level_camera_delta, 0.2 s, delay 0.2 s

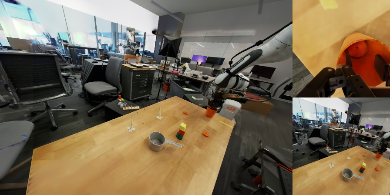R 630 376 677, 0 100 0, -99 0 -16, 40. Camera 452, 5 44 90, 99 -12 0

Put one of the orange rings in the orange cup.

R478457471500499499501
